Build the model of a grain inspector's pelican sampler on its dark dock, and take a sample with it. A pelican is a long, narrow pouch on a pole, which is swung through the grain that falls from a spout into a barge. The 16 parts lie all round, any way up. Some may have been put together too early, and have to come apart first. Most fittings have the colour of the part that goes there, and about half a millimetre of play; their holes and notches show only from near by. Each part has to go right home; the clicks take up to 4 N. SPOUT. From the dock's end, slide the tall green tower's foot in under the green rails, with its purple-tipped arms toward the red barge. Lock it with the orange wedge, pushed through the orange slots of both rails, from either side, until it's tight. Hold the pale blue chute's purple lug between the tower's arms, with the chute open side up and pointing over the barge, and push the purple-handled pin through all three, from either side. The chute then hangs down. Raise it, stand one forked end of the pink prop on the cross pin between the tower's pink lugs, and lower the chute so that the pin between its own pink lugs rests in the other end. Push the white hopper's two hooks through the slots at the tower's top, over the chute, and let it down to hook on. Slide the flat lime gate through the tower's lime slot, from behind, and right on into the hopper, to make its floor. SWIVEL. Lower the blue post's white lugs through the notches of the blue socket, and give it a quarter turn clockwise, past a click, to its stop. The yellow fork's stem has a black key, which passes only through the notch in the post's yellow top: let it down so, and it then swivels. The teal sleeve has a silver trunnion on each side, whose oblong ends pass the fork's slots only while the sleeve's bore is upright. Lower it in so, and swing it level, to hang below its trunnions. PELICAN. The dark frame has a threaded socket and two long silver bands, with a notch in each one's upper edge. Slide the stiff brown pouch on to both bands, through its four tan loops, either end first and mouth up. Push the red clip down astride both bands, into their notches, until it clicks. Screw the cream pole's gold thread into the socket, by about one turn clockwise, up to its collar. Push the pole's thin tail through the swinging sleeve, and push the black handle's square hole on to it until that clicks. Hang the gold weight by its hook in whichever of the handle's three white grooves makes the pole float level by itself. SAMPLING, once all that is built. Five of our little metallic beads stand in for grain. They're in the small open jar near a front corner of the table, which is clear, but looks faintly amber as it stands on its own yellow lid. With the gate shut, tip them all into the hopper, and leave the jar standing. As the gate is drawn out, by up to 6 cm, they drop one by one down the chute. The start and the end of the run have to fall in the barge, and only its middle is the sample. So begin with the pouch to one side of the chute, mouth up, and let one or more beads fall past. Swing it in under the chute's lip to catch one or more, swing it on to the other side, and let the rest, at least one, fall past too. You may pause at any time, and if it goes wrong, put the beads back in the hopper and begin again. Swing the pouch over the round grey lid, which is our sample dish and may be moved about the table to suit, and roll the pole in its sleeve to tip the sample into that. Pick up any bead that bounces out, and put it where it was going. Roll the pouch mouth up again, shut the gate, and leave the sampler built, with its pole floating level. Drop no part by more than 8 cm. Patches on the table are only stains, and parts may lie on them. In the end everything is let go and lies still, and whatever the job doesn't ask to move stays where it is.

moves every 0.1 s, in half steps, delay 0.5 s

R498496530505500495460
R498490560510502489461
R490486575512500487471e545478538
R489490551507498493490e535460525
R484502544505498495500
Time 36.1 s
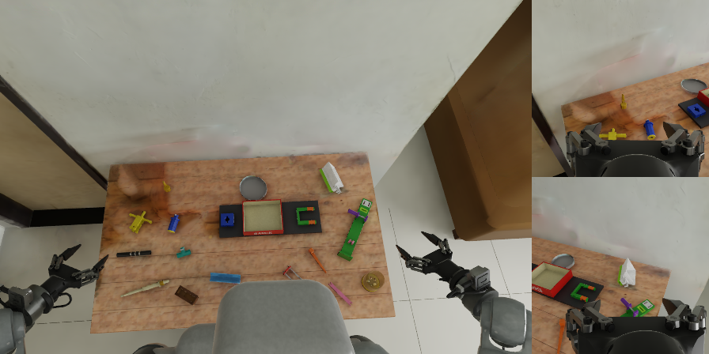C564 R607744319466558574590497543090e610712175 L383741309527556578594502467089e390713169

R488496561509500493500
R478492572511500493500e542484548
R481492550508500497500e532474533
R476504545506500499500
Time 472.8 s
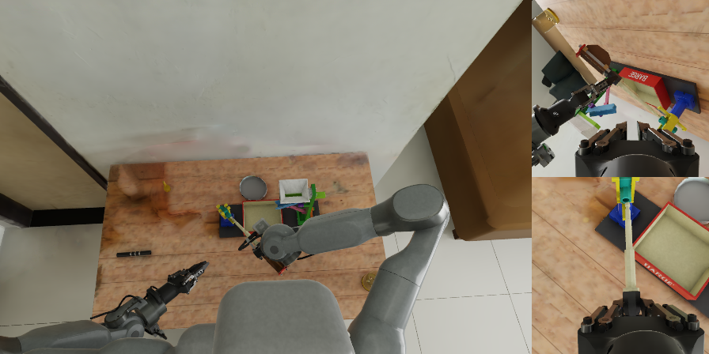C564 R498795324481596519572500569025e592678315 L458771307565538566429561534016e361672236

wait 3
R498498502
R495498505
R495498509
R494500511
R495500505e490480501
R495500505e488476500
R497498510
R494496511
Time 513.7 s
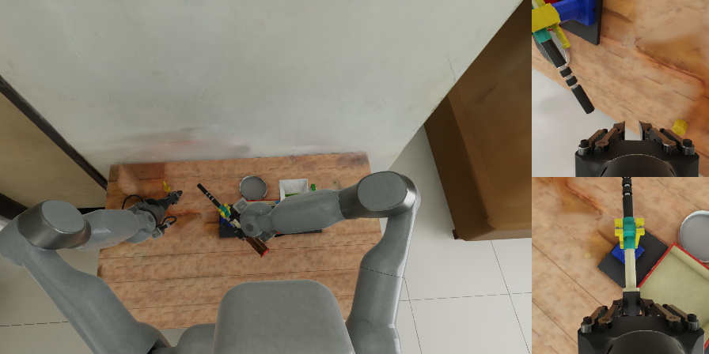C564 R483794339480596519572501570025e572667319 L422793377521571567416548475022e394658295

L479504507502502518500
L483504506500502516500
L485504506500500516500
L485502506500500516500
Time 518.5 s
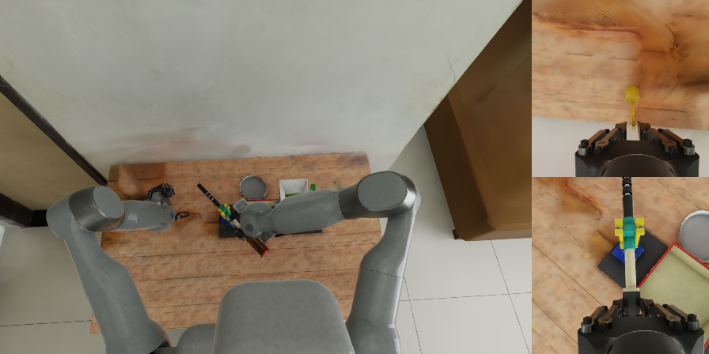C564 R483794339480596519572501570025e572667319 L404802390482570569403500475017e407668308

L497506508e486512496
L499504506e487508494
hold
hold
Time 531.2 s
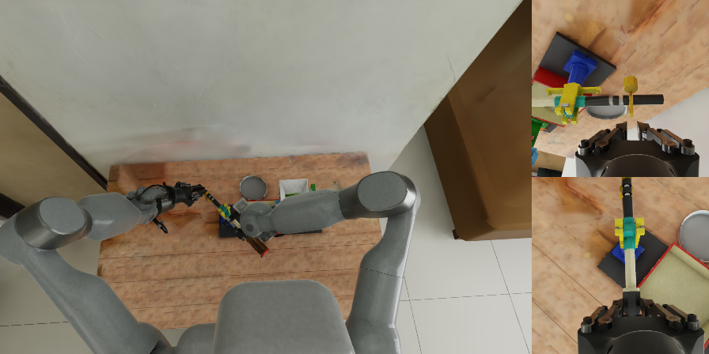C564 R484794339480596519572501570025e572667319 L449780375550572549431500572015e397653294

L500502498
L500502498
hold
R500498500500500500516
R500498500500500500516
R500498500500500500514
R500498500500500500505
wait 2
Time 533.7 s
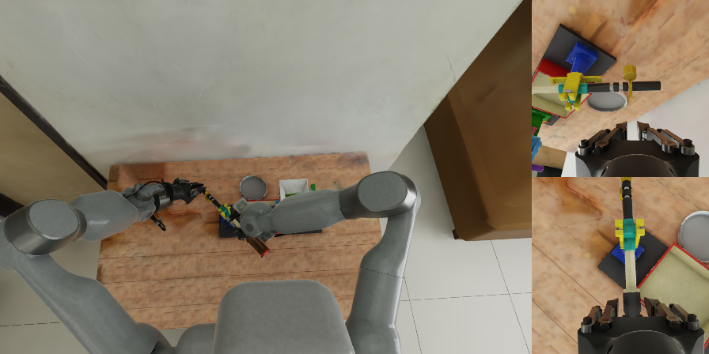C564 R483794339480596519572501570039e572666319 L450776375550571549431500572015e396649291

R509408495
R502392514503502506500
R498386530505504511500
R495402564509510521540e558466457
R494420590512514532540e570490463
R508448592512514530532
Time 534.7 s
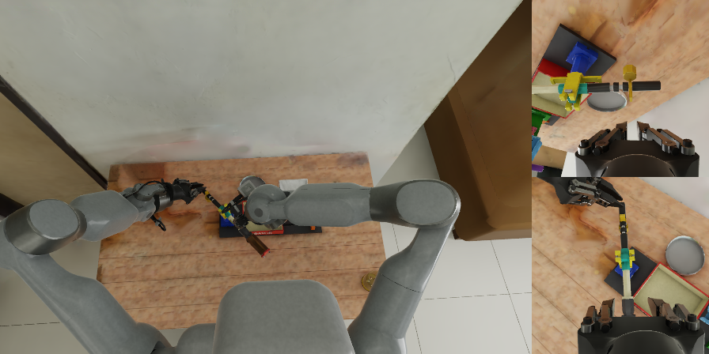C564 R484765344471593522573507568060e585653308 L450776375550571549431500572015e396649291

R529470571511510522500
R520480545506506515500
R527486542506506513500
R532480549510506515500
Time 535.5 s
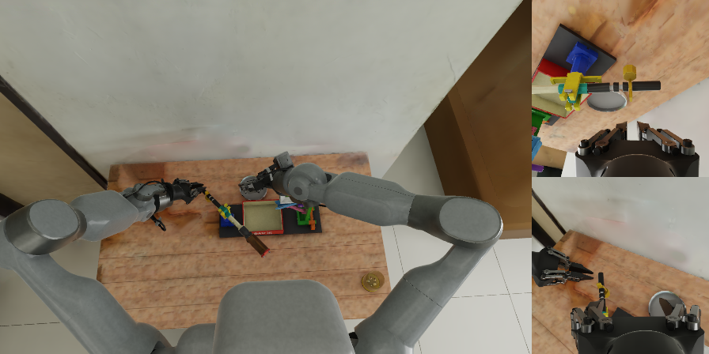C564 R489750370447575539576522561082e605660299 L450776375550571549430500572015e396649291

R556478550512508516500
R542488536507506511500
R545492528507504509500
R554486532513504512500
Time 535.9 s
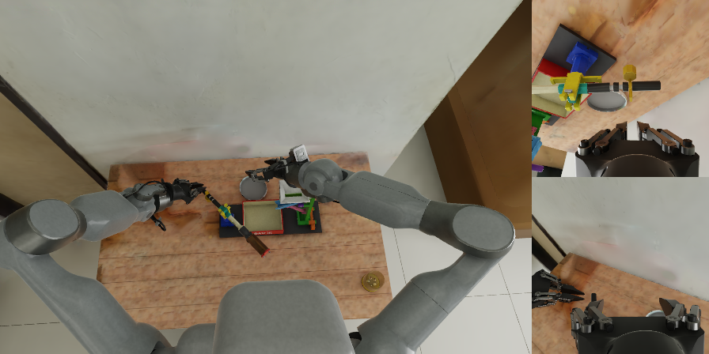C564 R494745379441566546576526560082e611664295 L450776375550571549430500572015e396649291

R569484540514506514500
R551496525507504507500
R554498521507504505500
R560492520511502508500
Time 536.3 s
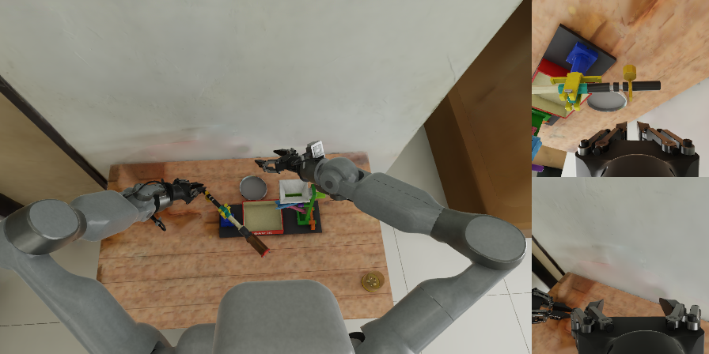C564 R502740386437557552575528560082e618668290 L450776375550571549430500572015e396649291

R579492525513504510500
R558500518509504507500
R557504510509504505500
R564502503512502504500
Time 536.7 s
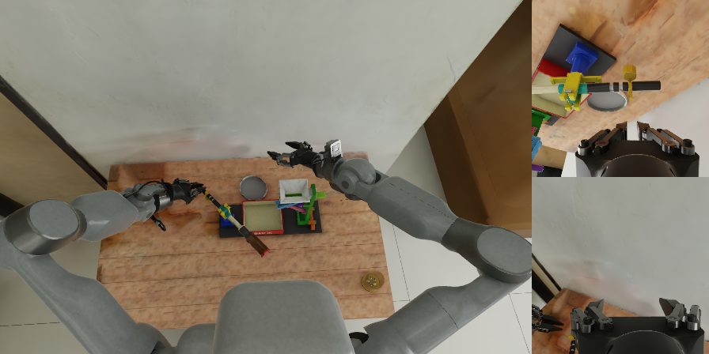C564 R512737392434548558574529561082e623673284 L450776375550571549430500572015e396649291

R582504505512502504500
R560504506508502503500
R559508500508502503500
R564510491510500501500
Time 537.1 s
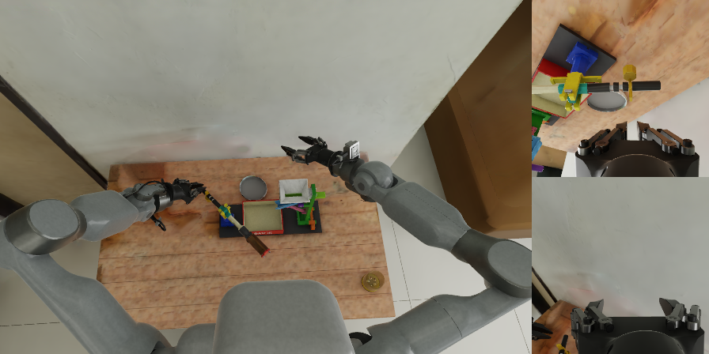C564 R523734396432539562573527562082e628677278 L450776375550571549430500572015e396649291

R584518489510502501500
R557514494508502501500
R556518487506502499500
R558522476508498499500
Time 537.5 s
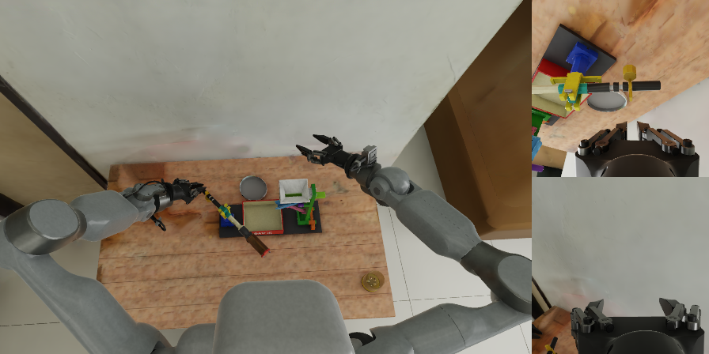C564 R534733396432532565573524564082e632681271 L450776375550571549430500572015e396649291

R576524474510500499500
R554520485
R549524478503500496500
R551528467505496495500
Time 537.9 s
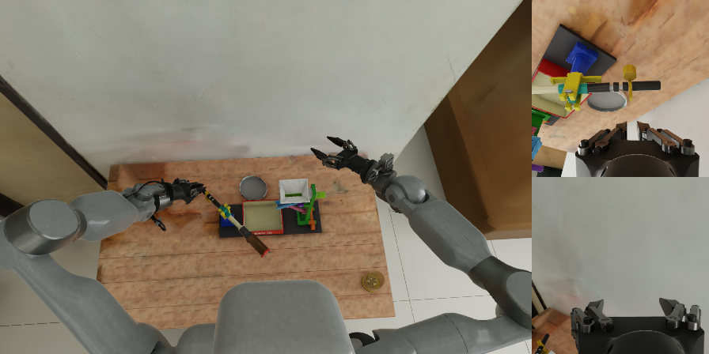C564 R546735394431527567573520566082e636686263 L450776375550571549430500572015e396649291

R567532465506500497500
R550522476
R542526471503500496500
R544532460505496495500
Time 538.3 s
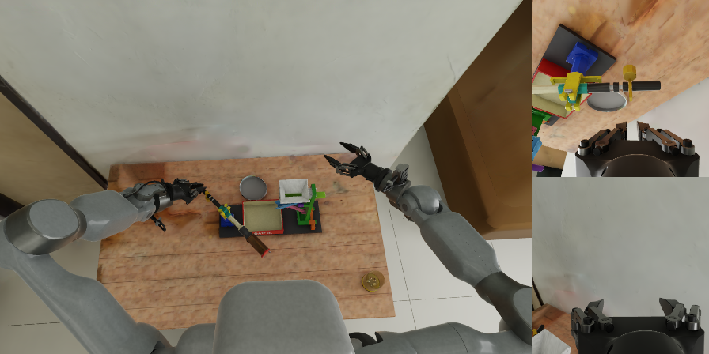C564 R556738390431524568572515568082e638690255 L450776375550571549430500572015e396649291

R557538455505496495500
R543532469
R539532469501500496500
R536536456503496494500
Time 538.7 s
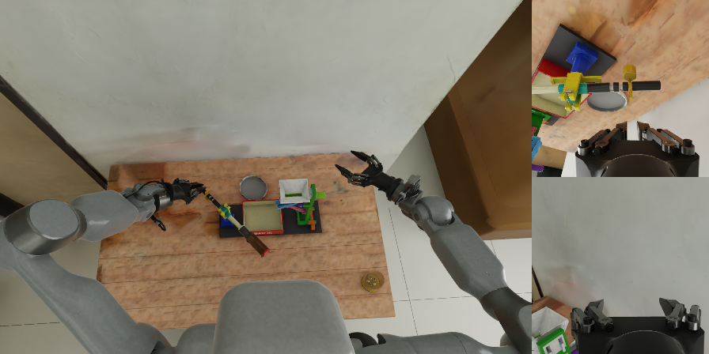C564 R565742384430523568571511569082e639695247 L450776375550571549430500572015e396649291

R547544448503498494500
R537532465
R531532462499498496500e498504471
R531536452499494494500e496502469
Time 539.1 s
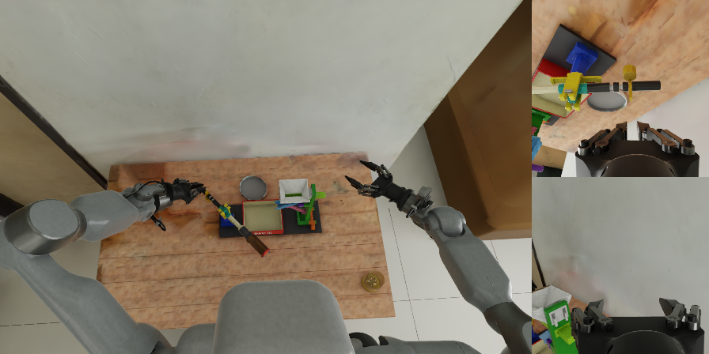C564 R573747377429523567570506571082e639699239 L450776375550571549430500572015e396649291

R540548443499496492500
R529534462
R525532461499498496500
R525538449497496494500
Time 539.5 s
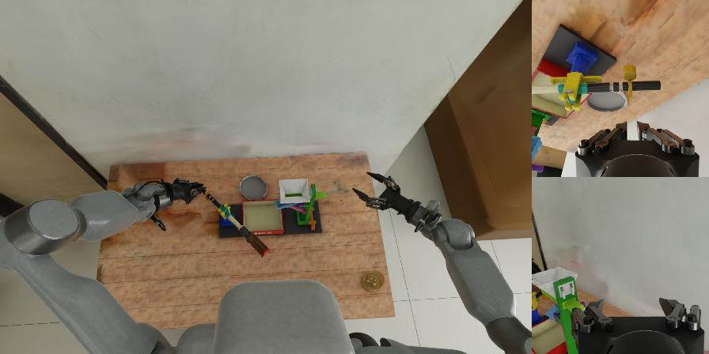C564 R580752369429524566568503573082e639702232 L450776375550571549430500572015e396649291

R534548440497496494500
R524532459
R522534459497498495500
R522540444497496494500
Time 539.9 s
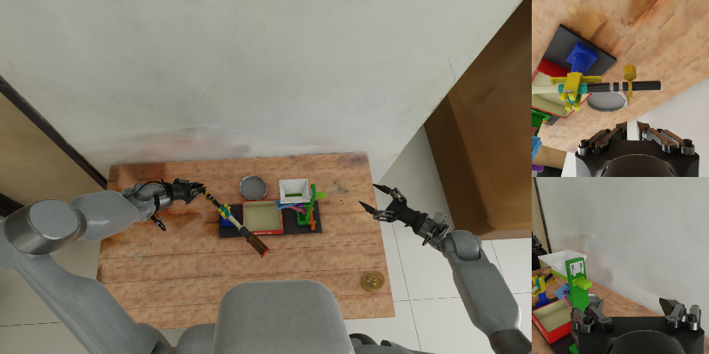C564 R585759361428527564566500575082e638703226 L450776375550571549430500572015e396649291

R529546437497496494500
R522534457497498495500
R518534456495496495500
R518538444495494495500
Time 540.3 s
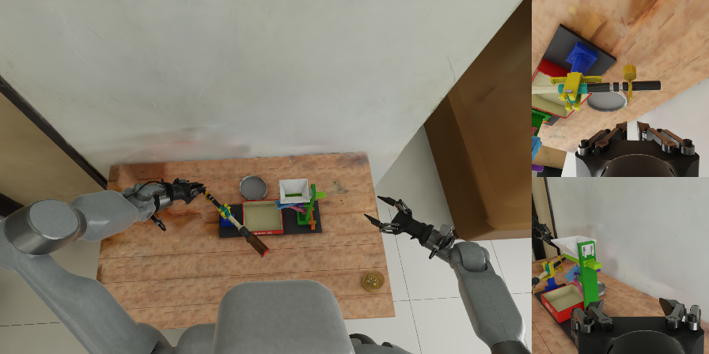C564 R590765352427530562564498577082e637704221 L450776375550571549430500572015e396649291

R525544435495496493500
R518532454497498495500
R514530454496498497500
R512536441495494495500
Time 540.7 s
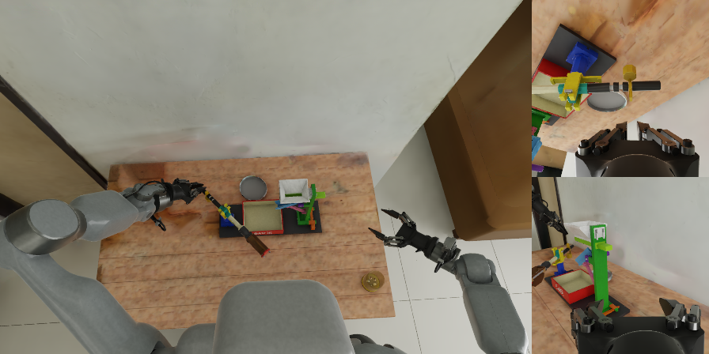C564 R593771342427533559562497579082e636705215 L450776375550571549430500572015e396649291

R518546428491494493500
R513532451495498495500
R512530453494498497500
R512536439495494495500
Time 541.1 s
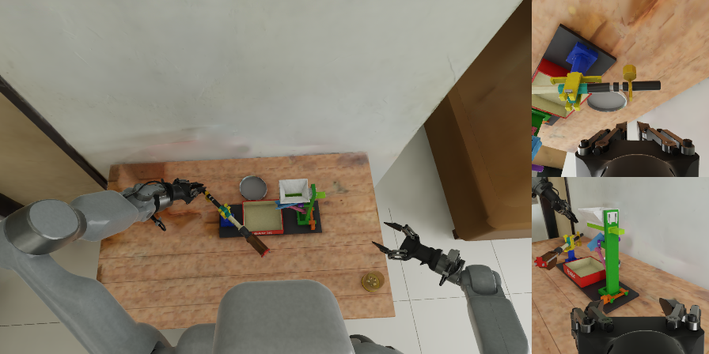C564 R596777333426536556559496580082e634705211 L450776375550571549430500572015e396649291

R514544427493494495500
R511532449492498497500
R509532449492496497500
R510536439495494495500
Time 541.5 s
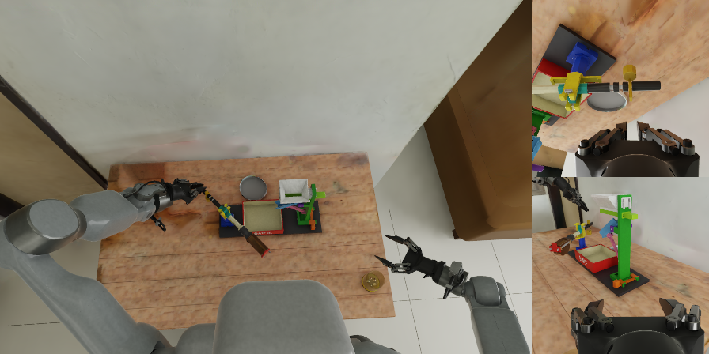C564 R599783323425541553557497582082e633705206 L450776375550571549430500572015e396649291

R513542433493494495500
R509532449492496497500
R507532465e493510489
R506534471e493516491
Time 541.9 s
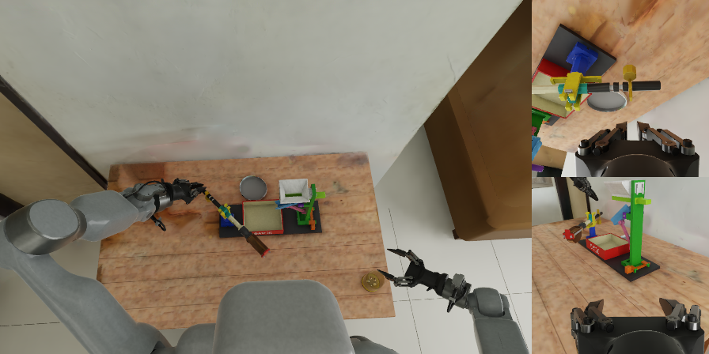C564 R600788312425544549554498584082e631704203 L450776375550571549430500572015e396649291

R505532476498500498500
R502526482
R502522486498498498500
R504520486
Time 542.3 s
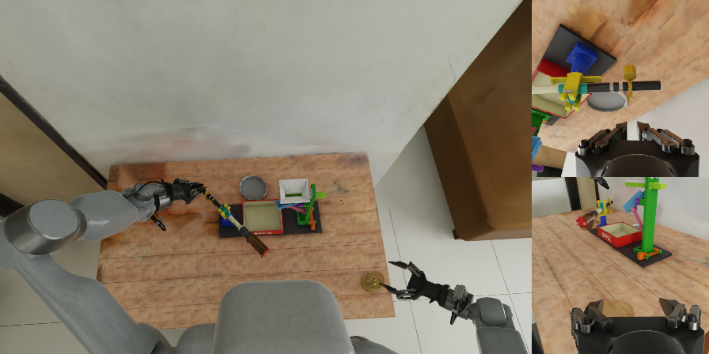C564 R602794303424547545551500586082e630704200 L450776375550571549430500572015e396649291

R504516488e495516495
R501514490e495518495
R501510492
R501512490498498500500
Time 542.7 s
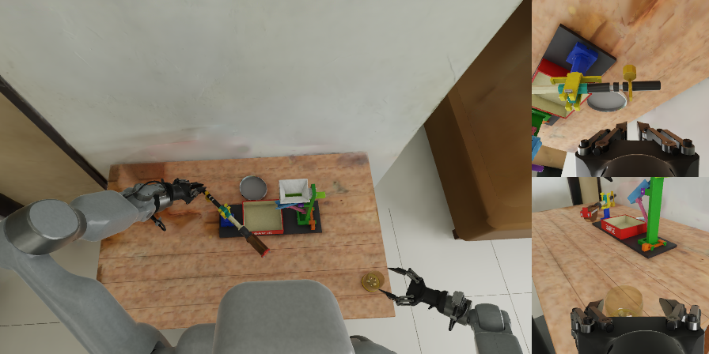C564 R603800299425549545551500586082e629706199 L450776375550571549430500572015e396649291

R501514490
R501512490
R501506494e497510495
R501504496e495508495
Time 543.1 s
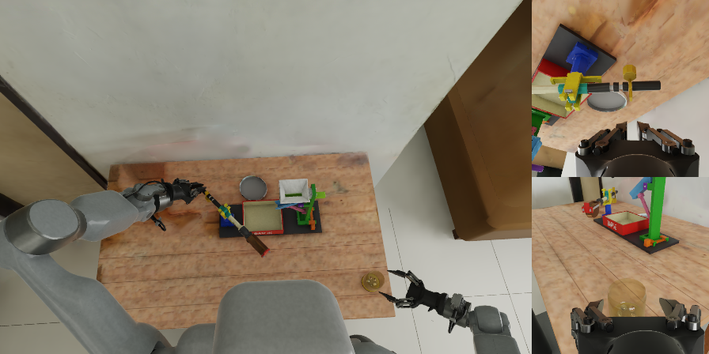C564 R603802298425549544550500586082e629708199 L450776375550571549430500572015e396649291

hold
R501502496
R501504494
R501502496
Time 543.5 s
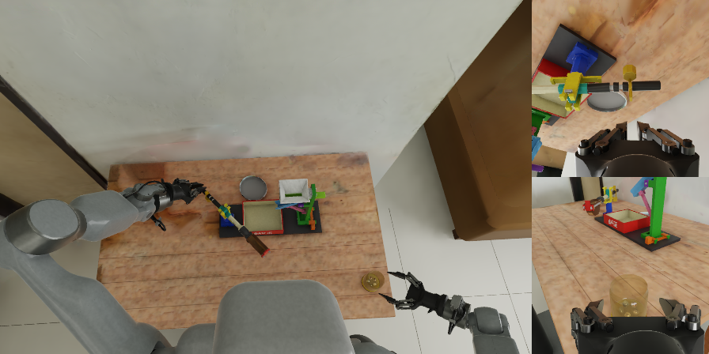C564 R603804297425549543550500587082e629709199 L450776375550571549430500572015e396649291

hold
hold
hold
R489516505498504500500
R481528509498506500500
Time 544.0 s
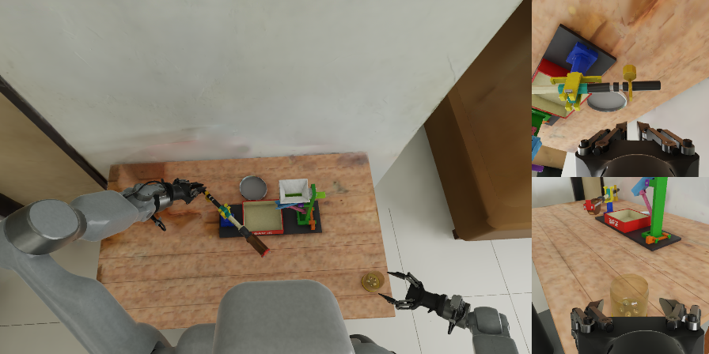C564 R603804296424549543550500587082e628710199 L450776375550571549430500572015e396649291

R475530509498506500500
R485516508
R485508508e489526490
R484508512e487530490
R482506514
R484506512
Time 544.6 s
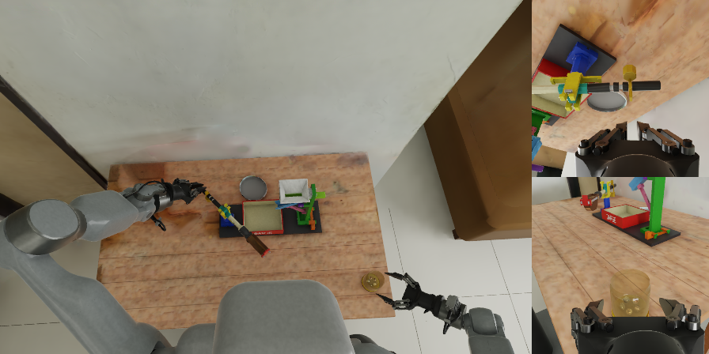C564 R602808297426551545552501585082e628711198 L450776375550571549430500572015e396649291

R488504511
R491502507
R493502507e493516495
R491504509e491520495
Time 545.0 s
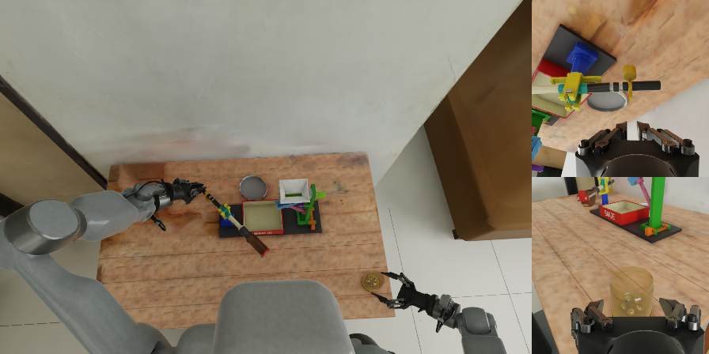C564 R599810298427551545553501585082e627714197 L450776375550571549430500572015e396649291

R488502511
R489502509
R493500505
R497498504
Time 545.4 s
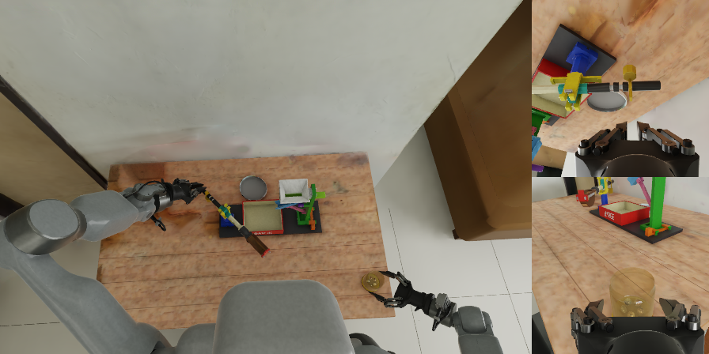C564 R597812299427551545553502585082e626716198 L450776375550571549430500572015e396649291

hold
hold
hold
hold
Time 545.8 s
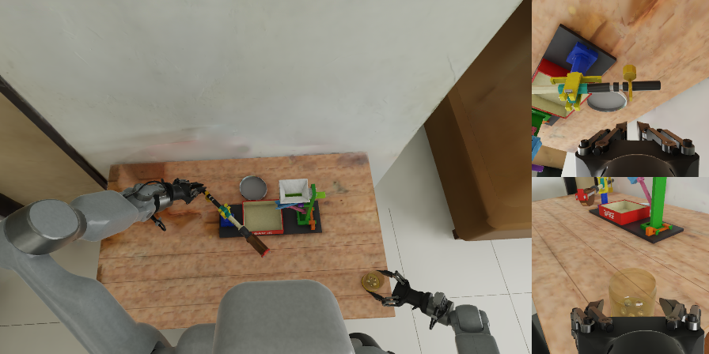C564 R596812300427551545553501585082e625718197 L450776375550571549430500572015e396649291

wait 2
R500500502502500500460
R500500502502500500460
R500500500502500500460
R500502500500500500460
R500502500500500500460
R500500500500500500460
hold
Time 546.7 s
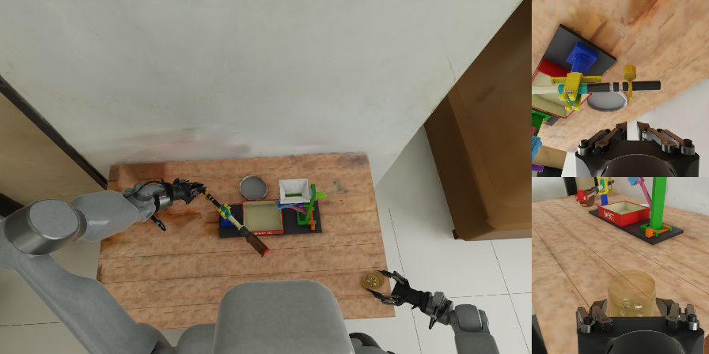C564 R595812301426550545553501585066e625718197 L450776375550571549430500572015e396649291

hold
R504468499
R506434497
R494412513505492497490
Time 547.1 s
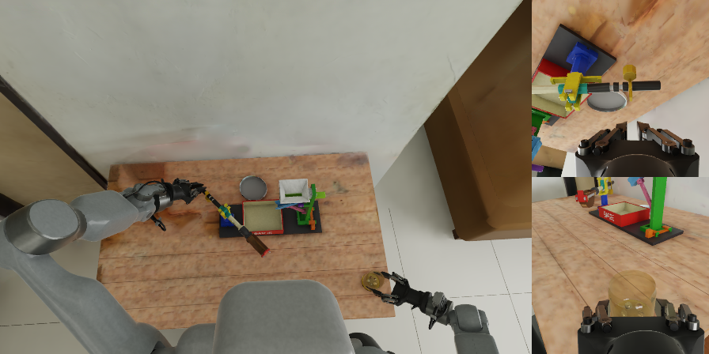C564 R595812301426550546553501585060e625718197 L450776375550571549430500572015e396649291

R482408528505486493490
R459412551507478491490
R442418567509474491490
R433422574510472489490
R433422576510472489490
R433422576510472489490
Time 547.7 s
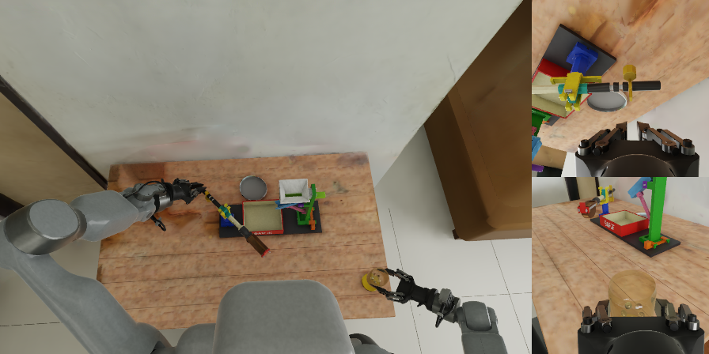C564 R596800302426551544551499586060e626714195 L450776375550571549430500572015e396649291

R433422576510472489490
R431420577512472489490
R431420577510472489490
R431422575510472489490
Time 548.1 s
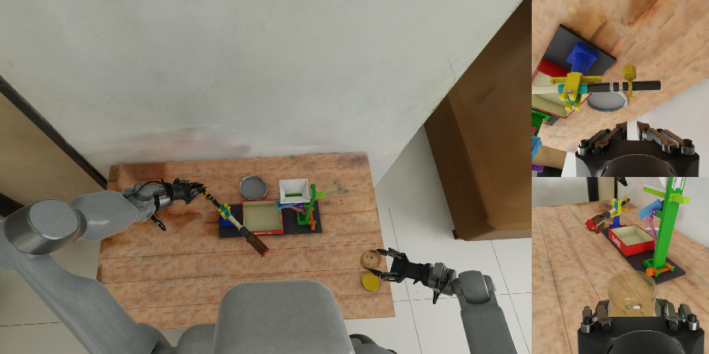C564 R586785315424554535537492593060e631710204 L450776375550571549430500572015e396649291

R433422576510472489490
R433424576510474489490
R433424576510474487490
R433424576510472487490
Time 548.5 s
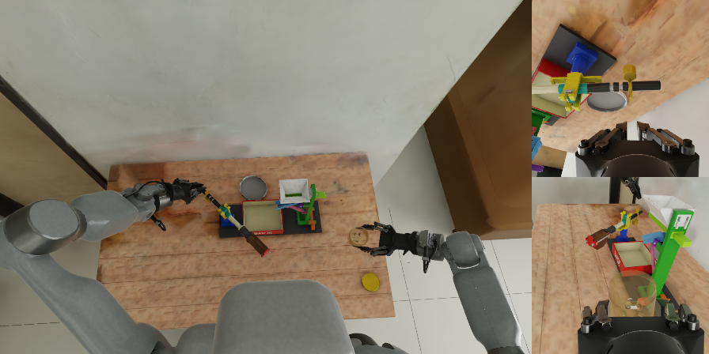C564 R574771330423558525520485597060e637706221 L450776375550571549430500572015e396649291

R433424576510472489490
R433424576508474489490
R433426576508474487490
R439440566508476489490
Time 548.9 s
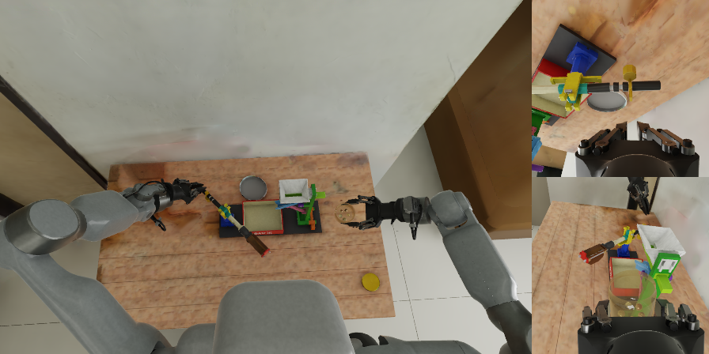C564 R562757344423562515502478598060e639696244 L450776375550571549430500572015e396649291

R442454555507480491490e450462588
R447466549505482493490
R461480531503488496490
R463512517502494498490
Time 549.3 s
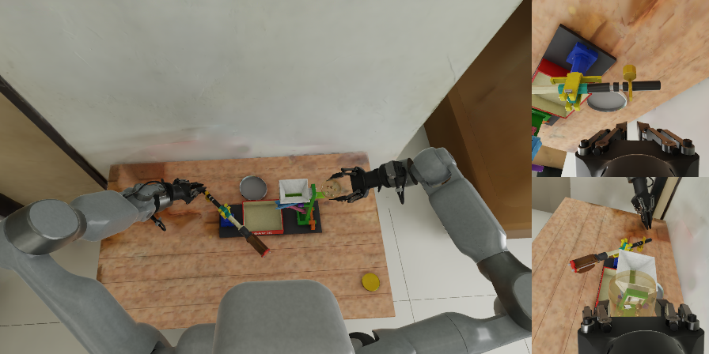C564 R550743359426567506484474595060e634684267 L450776375550571549430500572015e396649291

R465534507500496498490
R465542503500494498490e480492526
R470536500500494498490e481490522
R476528501
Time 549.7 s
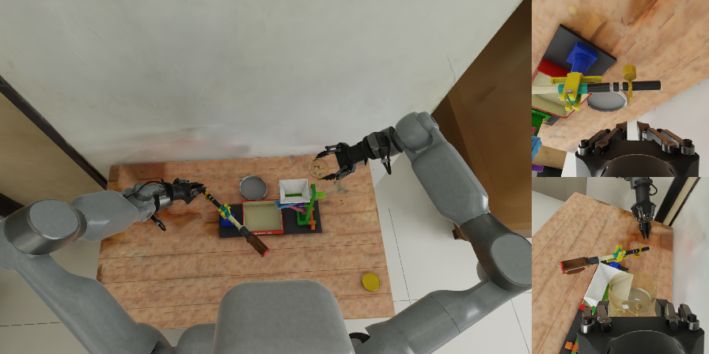C564 R540733370430571500470471591060e625676283 L450776375550571549430500572015e396649291

R482512500
R488514498507498495490
R492518499513498492490
R491514495513498494490
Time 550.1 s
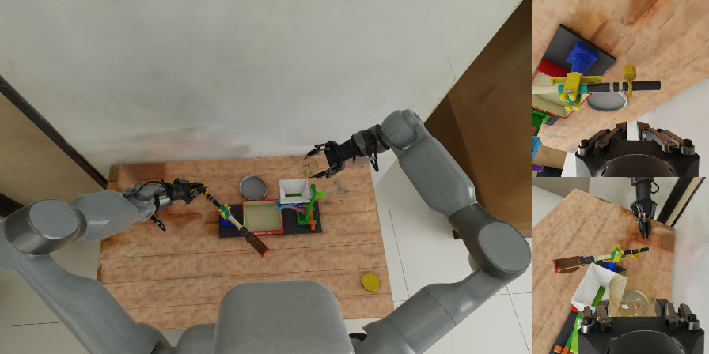C564 R534739372431572499467470590060e621675288 L450776375550571549430500572015e396649291

R493508495511498495490
R494508497509500495490
R496506497507500495490
R498504500519498491490
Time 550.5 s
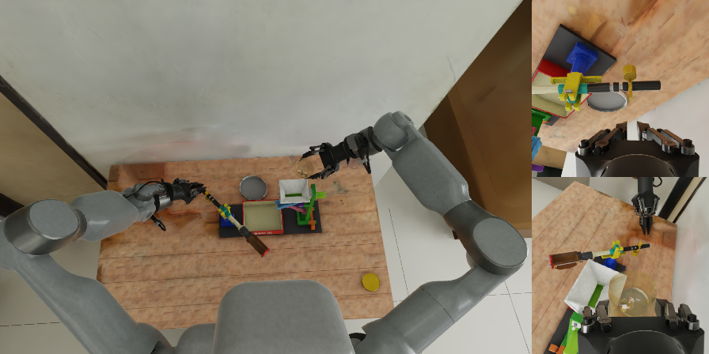C564 R531742373433574501466468588060e620674290 L450776375550571549430500572015e396649291

R499502504532498486490
R498498498534498484490
R500496498535498483490
R499496496519498491490
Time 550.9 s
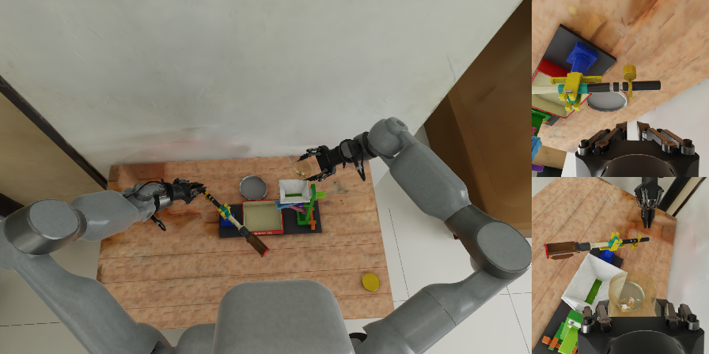C564 R530745374436576507464463586060e622673287 L450776375550571549430500572015e396649291

R495496491
hold
hold
R498498498
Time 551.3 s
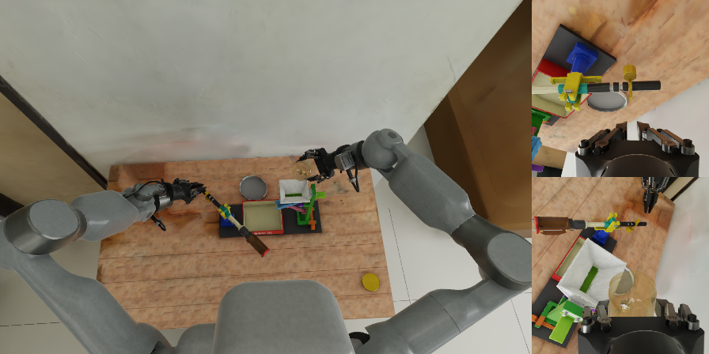C564 R531746376444580523459449576060e625673283 L450776375550571549430500572015e396649291

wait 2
R498498498515500492490
R500498500528498486490
R495496493533496482490
R499498496535498483490
R495498493534498484490
R497500492532498484490
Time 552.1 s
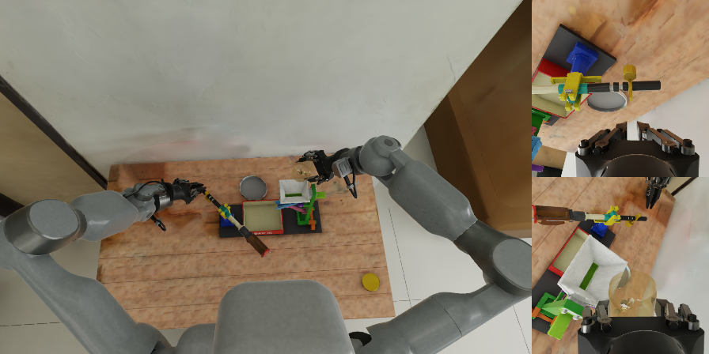C564 R531745375447580529457445572060e626673280 L450776375550571549430500572015e396649291

R495500491530498484490
R495500489530498484490
R495502489526498485490
R493504489524498487490
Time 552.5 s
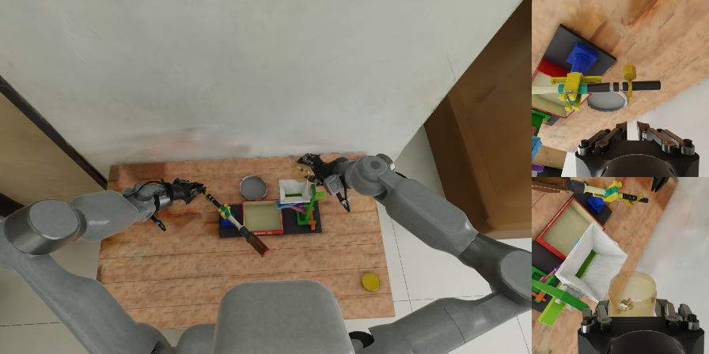C564 R531744376457576548449436557060e629674275 L450776375550571549430500572015e396649291

R495502491522498489490
R495506489520498489490
R495506491522500489490
R493508489522500489490
